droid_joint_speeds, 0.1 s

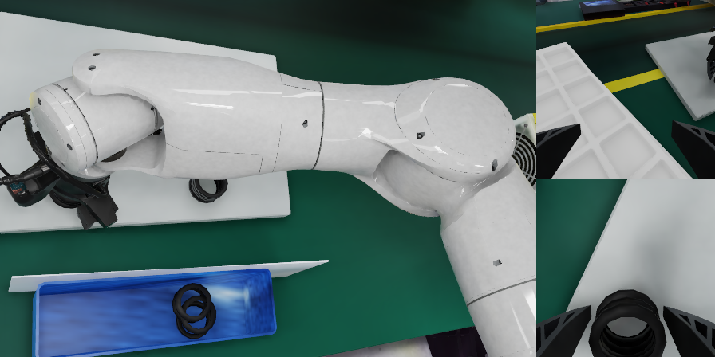R joints -12 -89 -18 -77 15 47 61, 351 95 30, 0 0 -100, 88 48 0, 64. L joints 122 -79 -153 -120 1 29 -83, 261 411 155, 76 -33 -56, -39 -92 1, 90. Camera 146 188 717, 27 -47 -84, -14 -88 45

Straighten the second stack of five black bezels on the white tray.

[0.23, 0.06, 0.06, -0.21, 0.07, 0.11, 0.16, 0.00, 0.00, 0.00, 0.00, 0.00, 0.00, 0.00, 0.00, 0.00]
